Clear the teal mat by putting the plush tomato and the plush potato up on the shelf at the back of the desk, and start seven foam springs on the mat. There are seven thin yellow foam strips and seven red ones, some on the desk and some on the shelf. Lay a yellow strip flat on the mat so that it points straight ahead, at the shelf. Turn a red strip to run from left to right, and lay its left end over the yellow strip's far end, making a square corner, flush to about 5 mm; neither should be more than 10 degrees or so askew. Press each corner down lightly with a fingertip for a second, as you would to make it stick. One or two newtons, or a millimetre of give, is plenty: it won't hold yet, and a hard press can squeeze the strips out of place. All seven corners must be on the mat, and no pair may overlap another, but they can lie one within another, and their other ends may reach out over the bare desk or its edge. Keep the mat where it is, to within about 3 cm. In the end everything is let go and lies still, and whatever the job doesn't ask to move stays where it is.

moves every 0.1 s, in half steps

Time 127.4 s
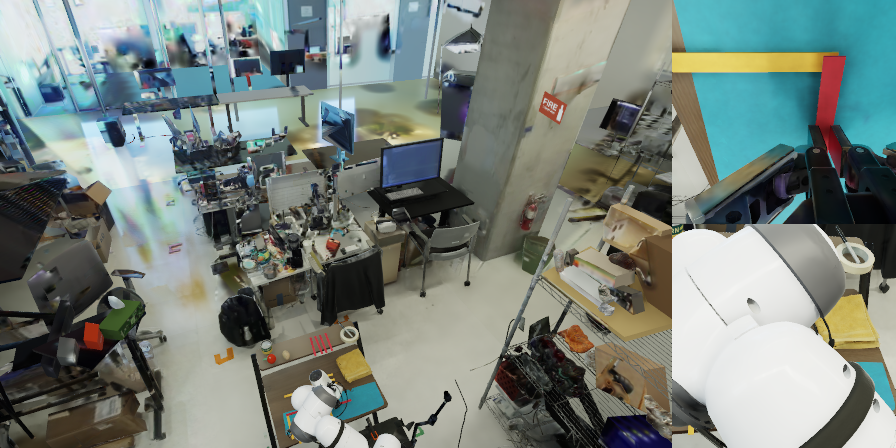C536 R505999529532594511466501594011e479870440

R501498494
R499498494
R499498494
R498496496
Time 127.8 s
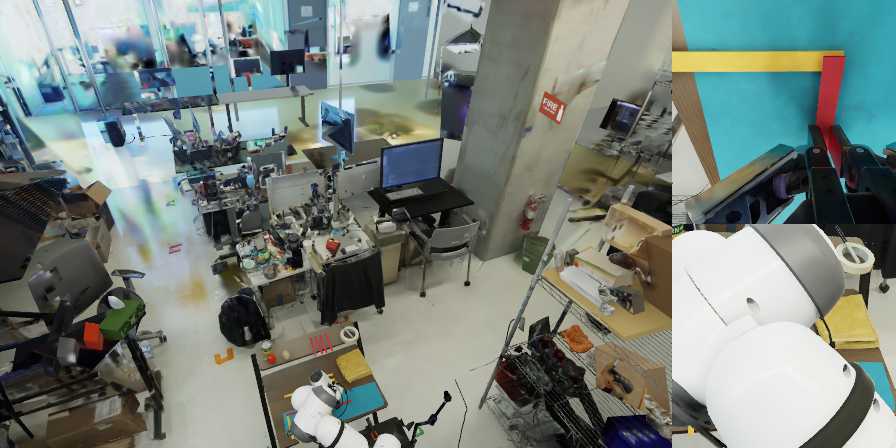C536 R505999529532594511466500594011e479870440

R498496496
R496494496
R496494496
R498496498
hold
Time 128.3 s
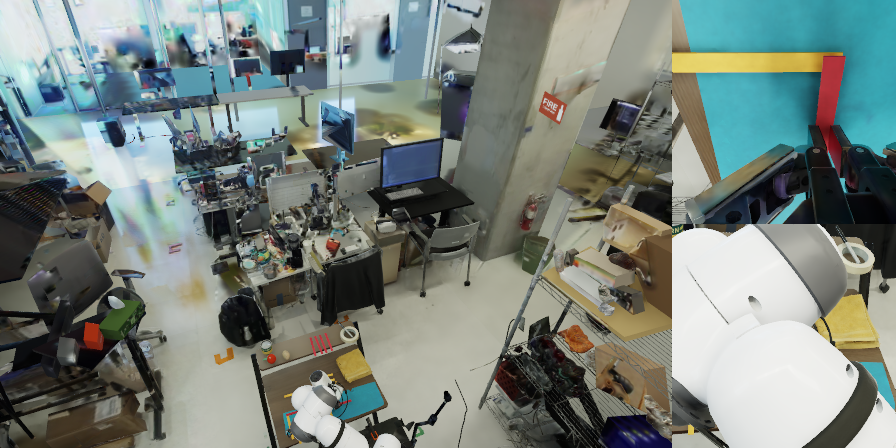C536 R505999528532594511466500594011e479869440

hold
hold
hold
R500500500500498498514
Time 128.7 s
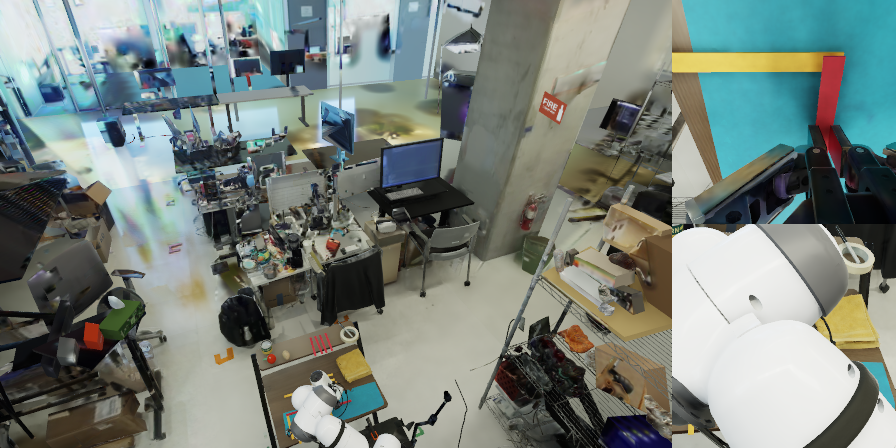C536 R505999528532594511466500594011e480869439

R500500500500498498511
R500496500500498498511
R500490500
R496480498498500504500
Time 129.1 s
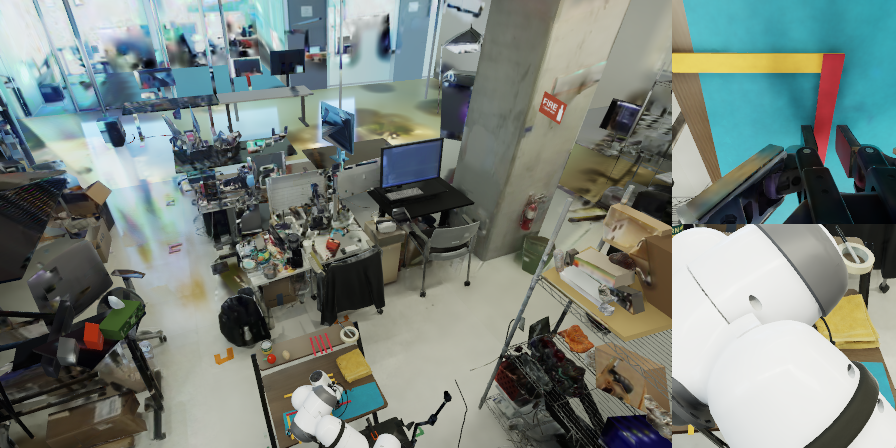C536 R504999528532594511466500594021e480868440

R492472497497500510500
R481470494492500521500
R471474491487502533500
R463482490484502542500
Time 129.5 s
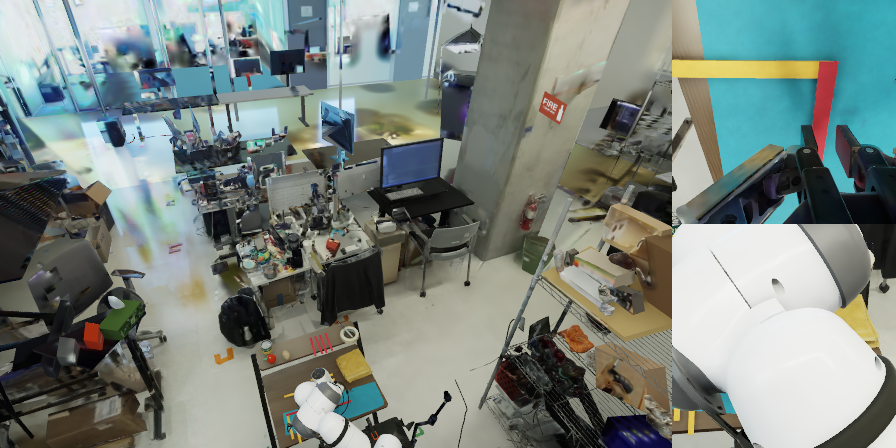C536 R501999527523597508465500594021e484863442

R459486490483504546500
R459490490486502540478
R459494490491502529478
R460500486492502521481
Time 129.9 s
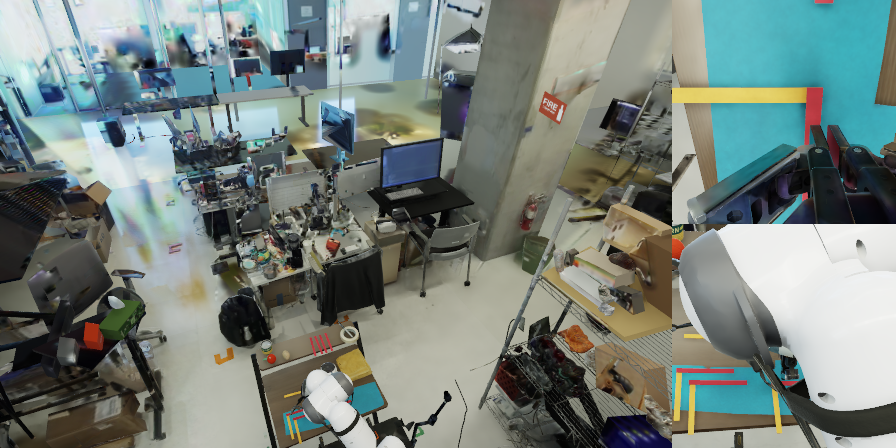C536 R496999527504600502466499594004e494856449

R468504485493502513491
R476512484495502507500
R485518489
R487520491
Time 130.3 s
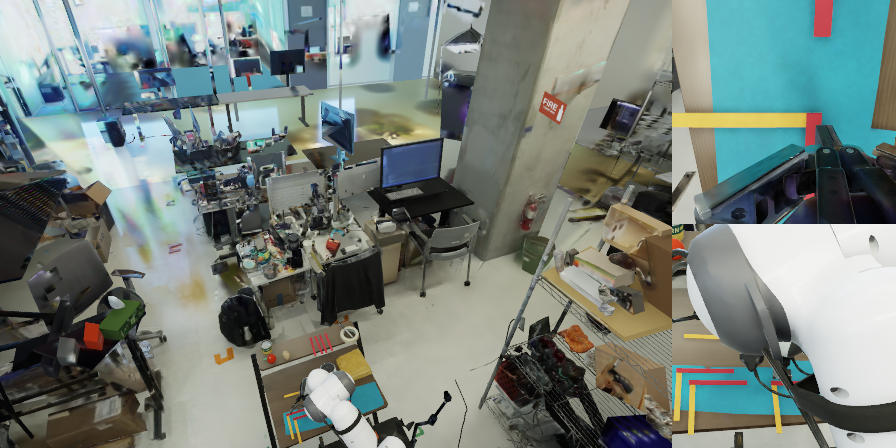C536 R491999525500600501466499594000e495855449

R491522495
R496524498
R500524502
R505524506
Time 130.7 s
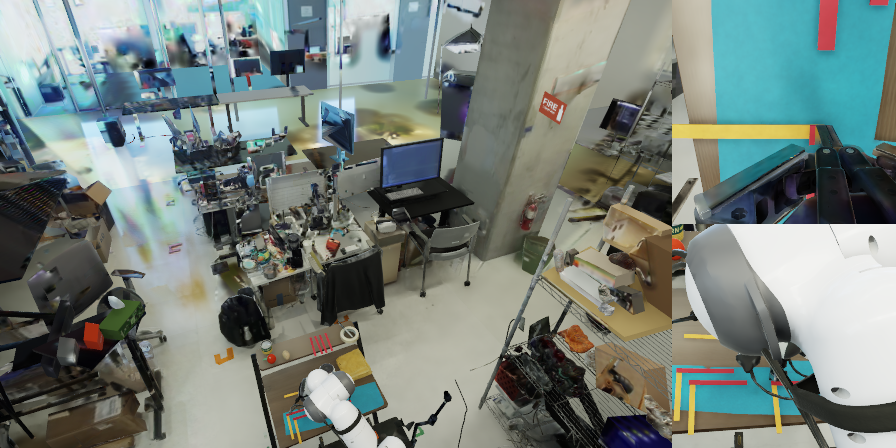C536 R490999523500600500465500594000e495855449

R507526507
R507524507
R507524507
R507524507
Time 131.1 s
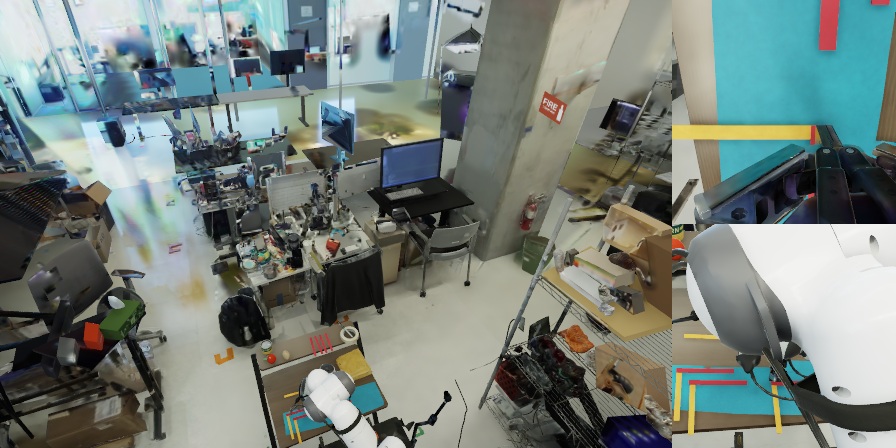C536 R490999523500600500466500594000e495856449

R505524508
R505522510
R501516510
R499510508
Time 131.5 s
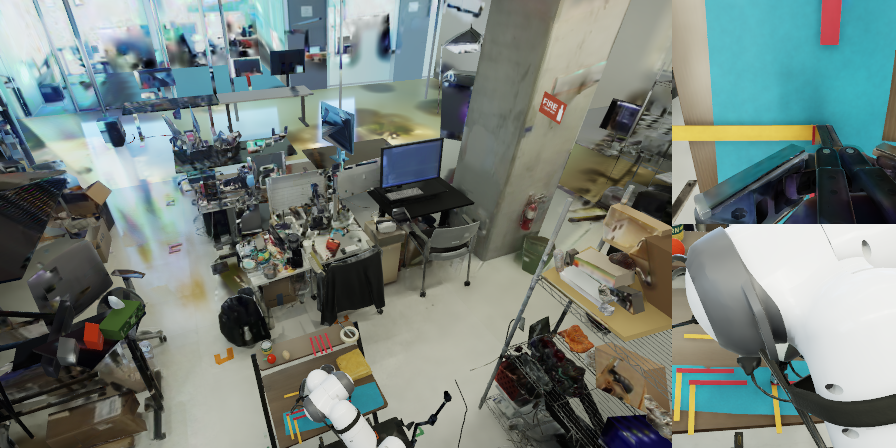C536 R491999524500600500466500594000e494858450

R498502504
hold
R498494498
R500494498
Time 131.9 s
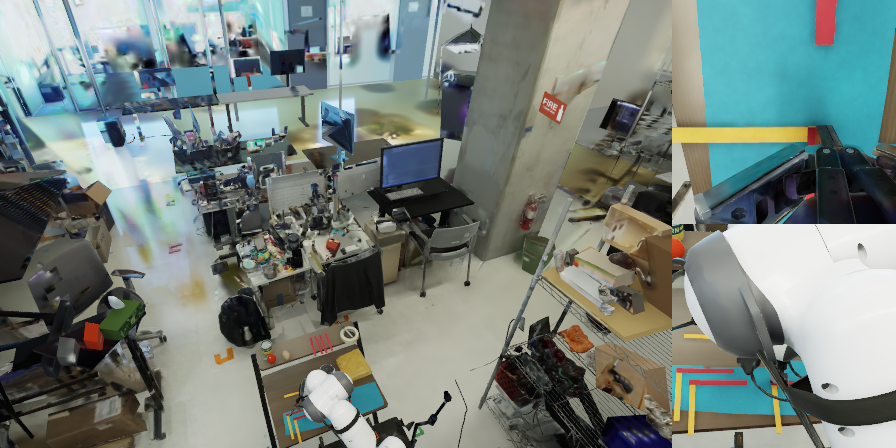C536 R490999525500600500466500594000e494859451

R500496496
R500496496
R500496496
R500496496
R500496496
R500496496
R500496496
R500496496
R500496496
R502496496
R502496496
R501498494
R503498494
R504498496
R502500498
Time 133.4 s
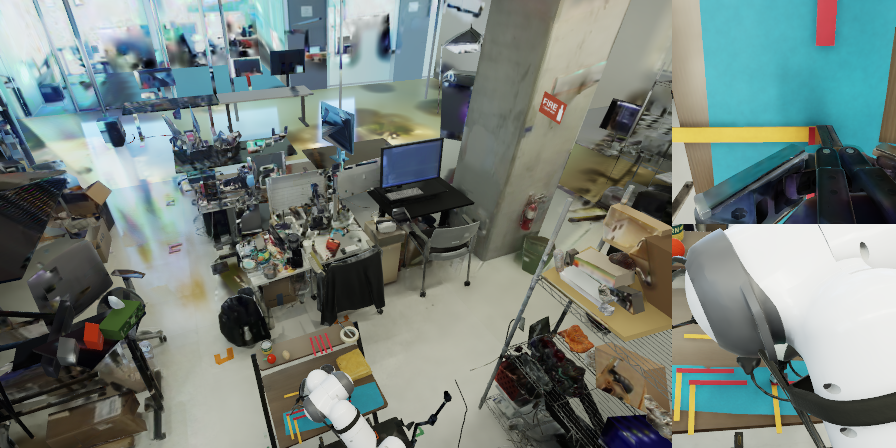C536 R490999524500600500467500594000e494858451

hold
R500504500
R502506500
R502506498
R502506498
R500508500
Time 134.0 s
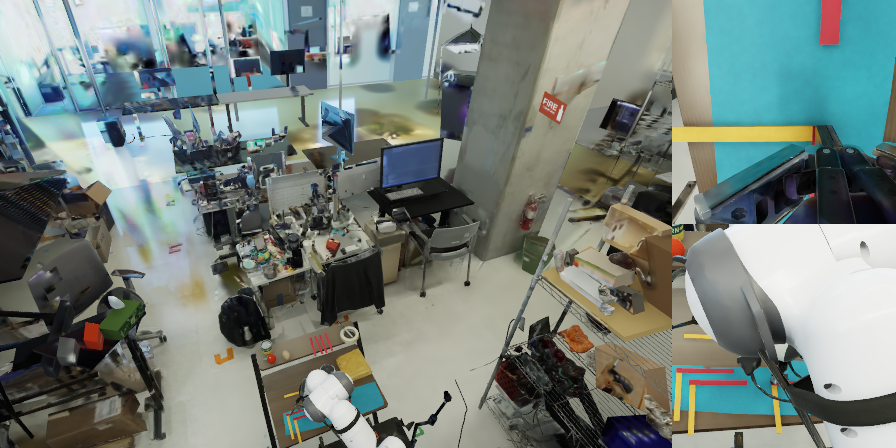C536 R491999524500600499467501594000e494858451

R500508500
R498508500
R498508502
R498508502
R498508502
R498508504
R500506504
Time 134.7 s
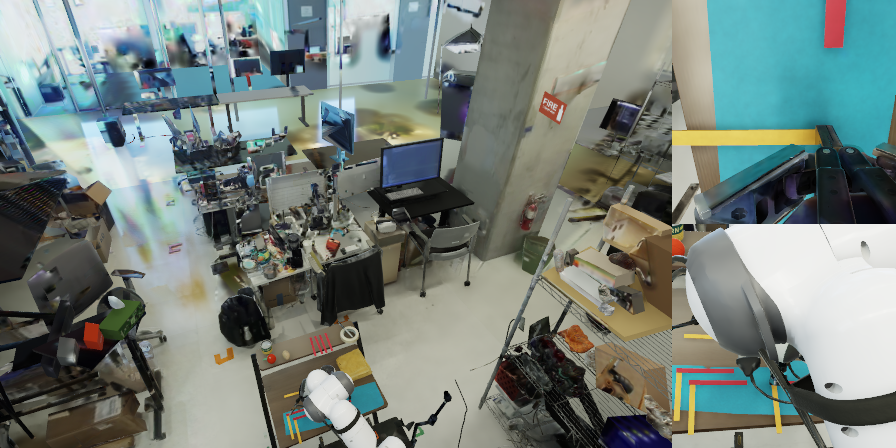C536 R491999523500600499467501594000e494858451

R501506506
R501504508
R501504508
R501504508
R501504506
R500504504
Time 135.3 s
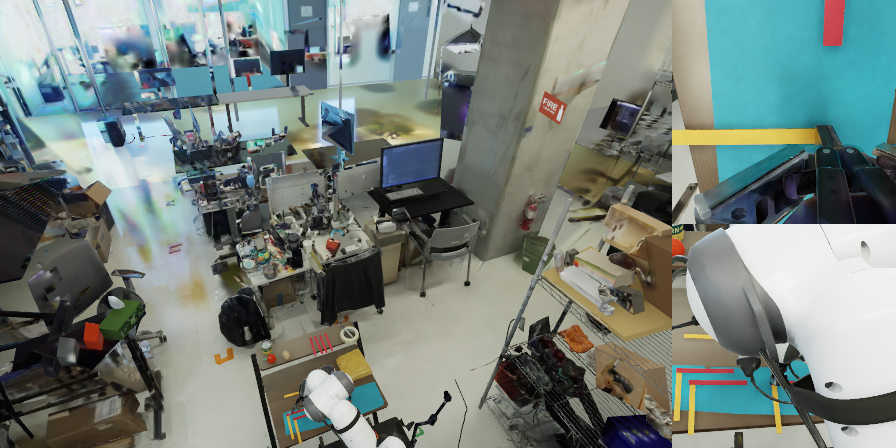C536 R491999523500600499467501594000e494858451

R500504504
R498502504
R498502504
hold
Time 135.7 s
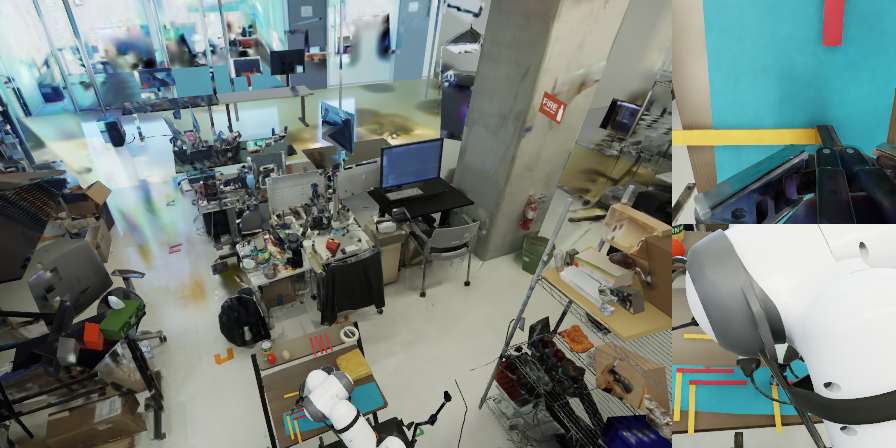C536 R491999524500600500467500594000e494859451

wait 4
R502500498
hold
hold
hold
R503492494
R505484491
R505472489
R505460489
R497448492
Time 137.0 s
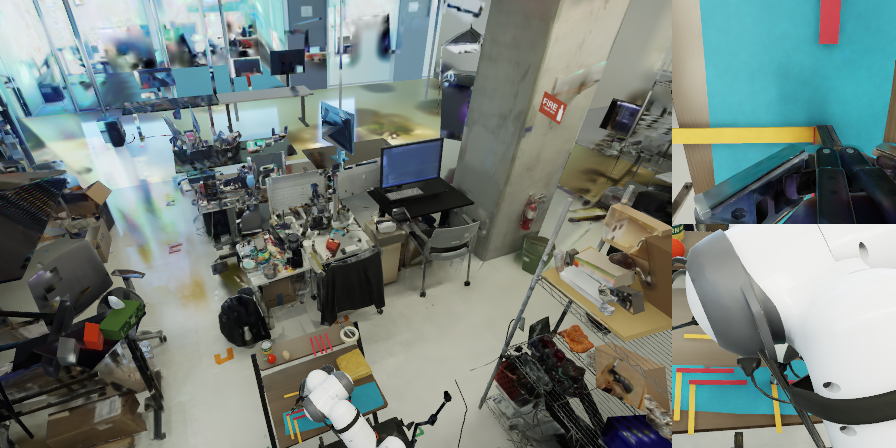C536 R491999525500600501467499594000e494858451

R487438493
R460438500
R438444504
R436454507
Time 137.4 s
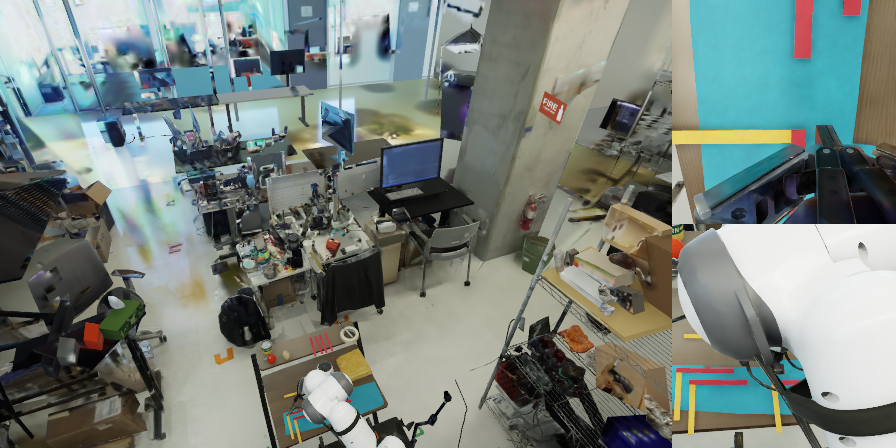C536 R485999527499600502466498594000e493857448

R429466515496504498531
R426474522496506496531
R428482527496506496528
R423490534495506494518
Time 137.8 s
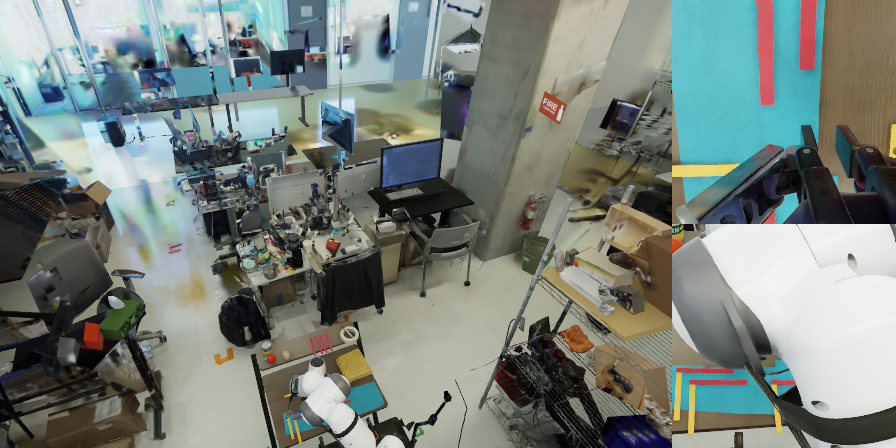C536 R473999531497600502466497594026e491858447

R421494538495506492509
R424498540495504492500
R422498542497504492500
R422500544497504490500
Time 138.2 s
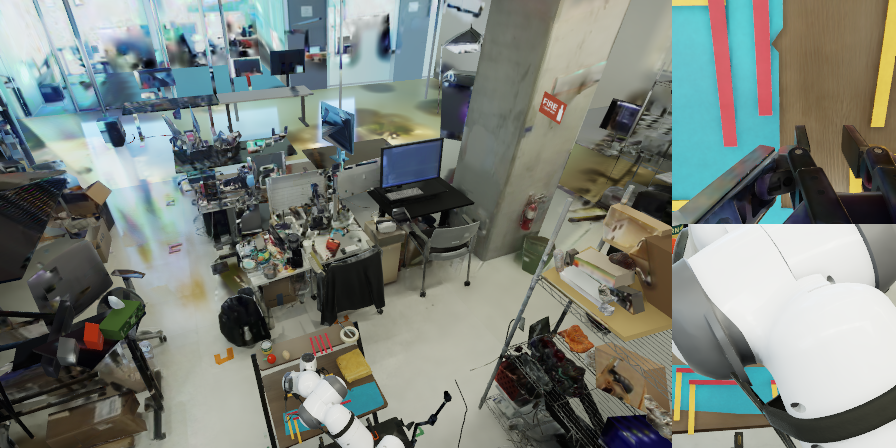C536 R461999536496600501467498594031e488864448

R424500542497506490500
R422506542499506490500
R426512542499504490500
R435516537499504490500
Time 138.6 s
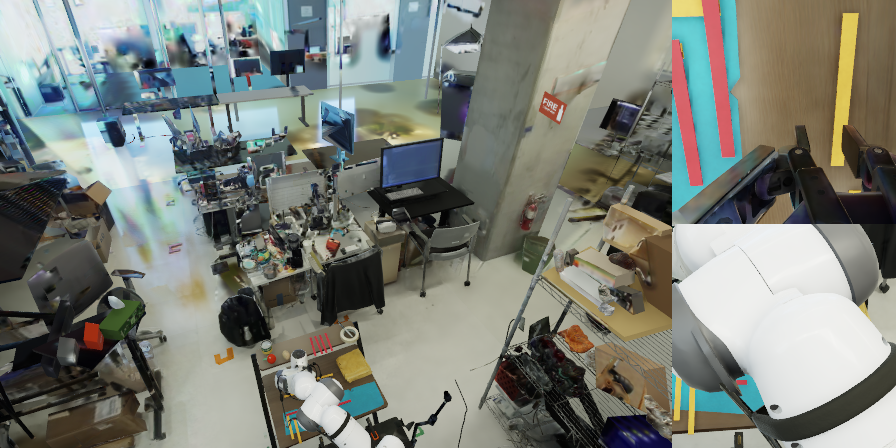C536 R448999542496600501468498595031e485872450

R453528531499504490500
R470534525499504490500
R488530517499504490500
R497524512497504490500
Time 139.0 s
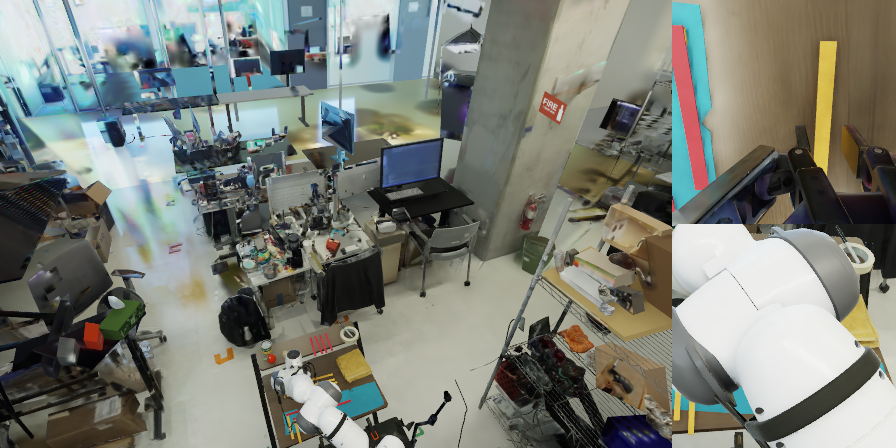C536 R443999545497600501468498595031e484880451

R501516506497504492500
R502510504497504492500
R502508500497504494500
R502506498497504494500
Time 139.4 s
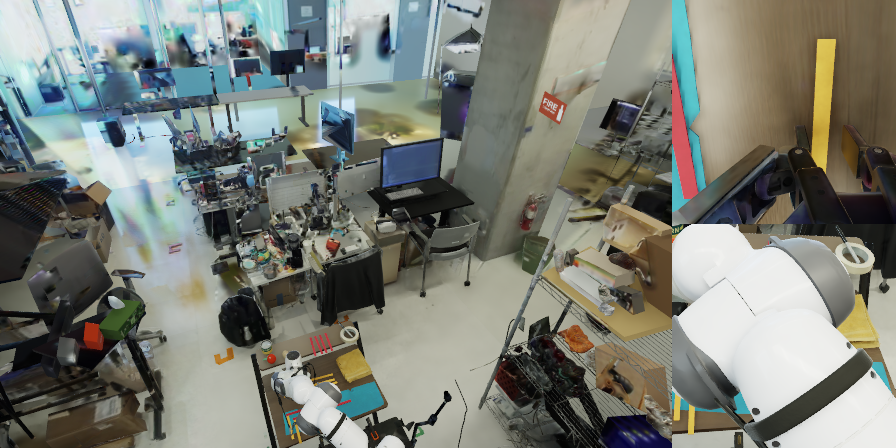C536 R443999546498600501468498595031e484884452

R502506498497504494500
R500504496497504494500
R500504496497504494500
R500502496497504494500
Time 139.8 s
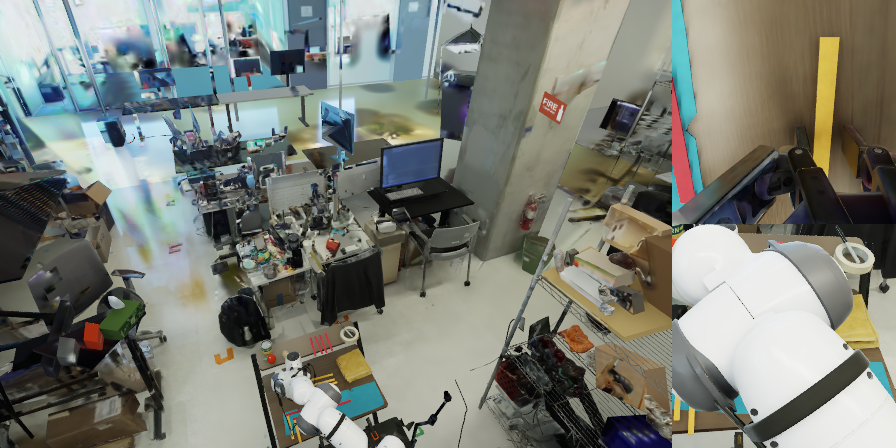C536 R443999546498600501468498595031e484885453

R500502496498504496500
R500500496498504496500
R500500496498504496500
R500502496498504496500
R500504496498504496500
R500504496498504496500
R500504496498504496500
R500504496498504496500
R500504496498504496500
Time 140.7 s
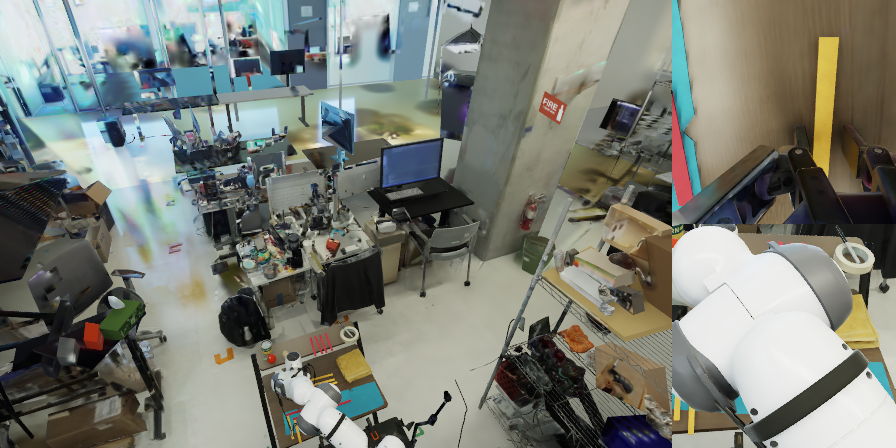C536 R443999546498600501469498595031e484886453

R500504496498502496500
R499504494
R499504494
R499504494
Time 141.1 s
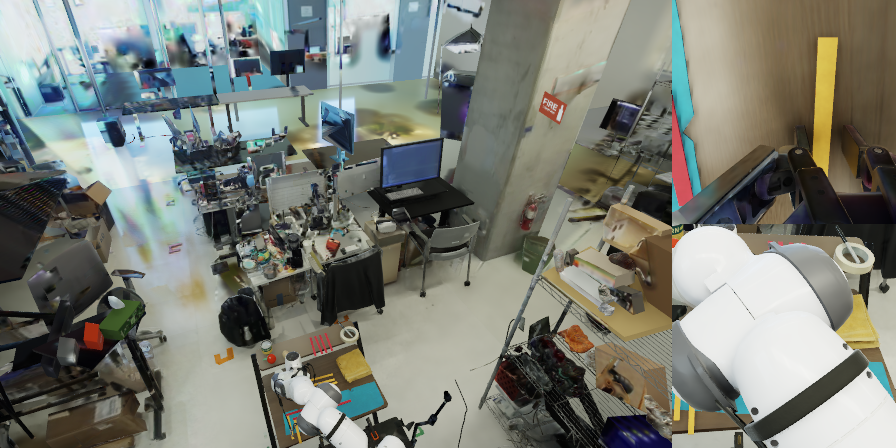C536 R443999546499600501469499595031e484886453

R499504494
R499504494498502498469
R499502494498502498469
R500502496500500498472
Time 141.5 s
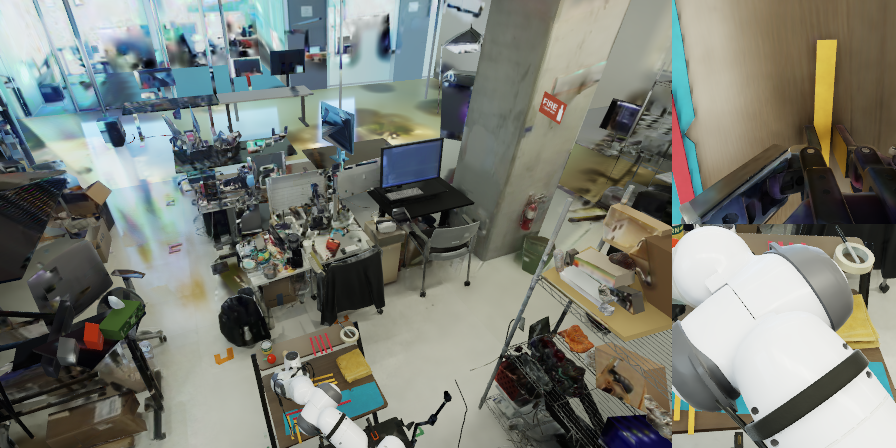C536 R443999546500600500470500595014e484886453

R504504496500500498482
R507484493500500498489
R509466491500500498489
R524452481500490498489
R537440470500478498490
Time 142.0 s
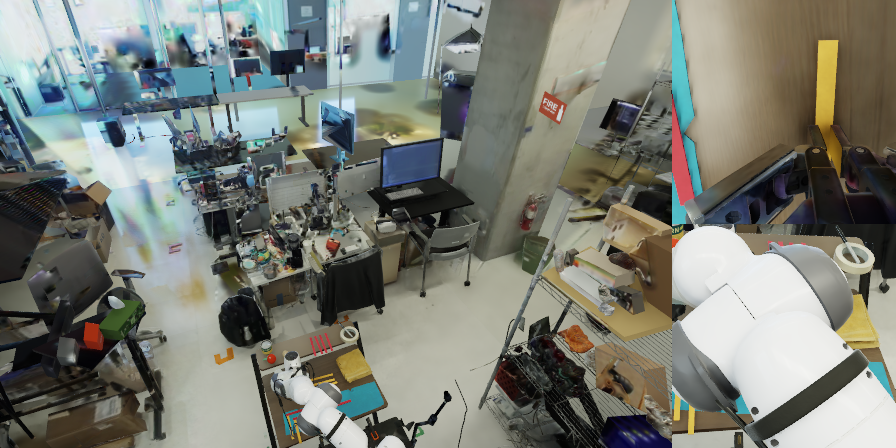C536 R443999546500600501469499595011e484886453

R548434461498464500490
R554434454500452500490
R555440452500446502490
R555448446500444502490
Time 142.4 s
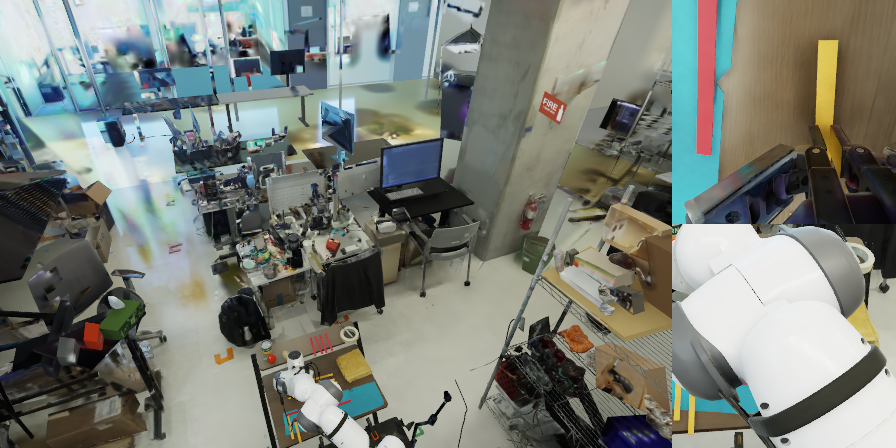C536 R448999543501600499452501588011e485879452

R555456444500442502490
R557458444502442504490
R557460446502440504490
R559462446500440504490
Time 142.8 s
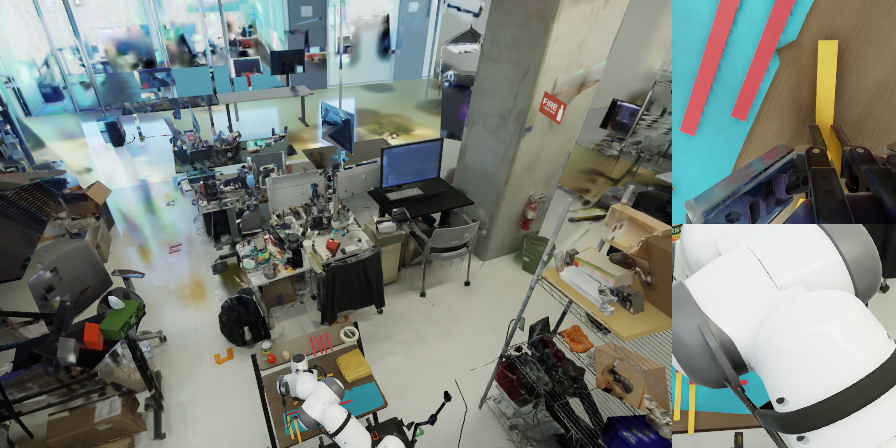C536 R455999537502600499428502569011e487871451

R559462448500440504490
R559462450500442504490
R559462450502442504490
R559462450502442504490
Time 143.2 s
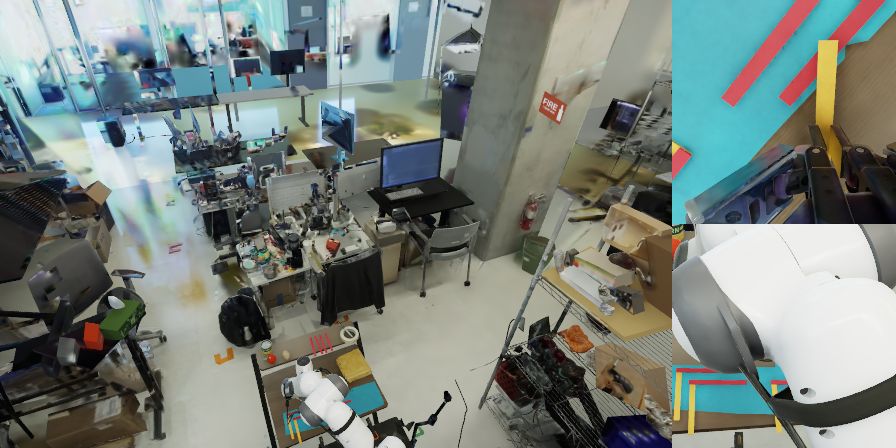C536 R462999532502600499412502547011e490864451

R559462448502442504490
R559464448500442504490
R561464450502440504490e556424496
R561464452502440504490
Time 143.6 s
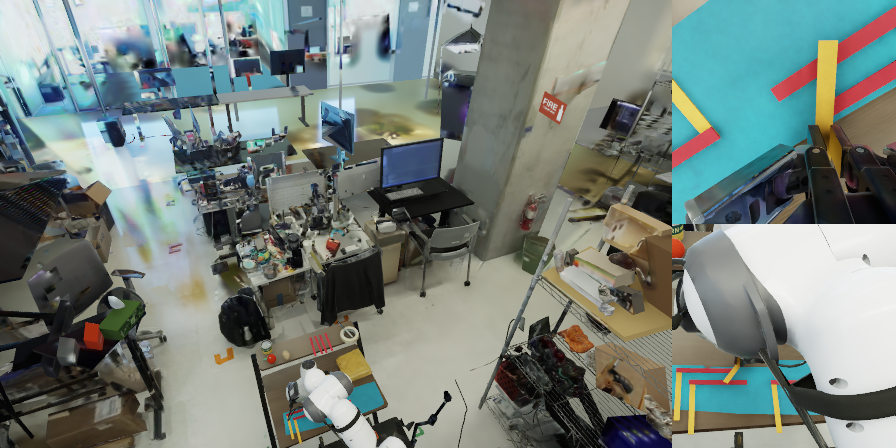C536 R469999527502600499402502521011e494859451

R561466452502442504490
R561466452502442504490
R561468452502442504490
R561470452502440504490
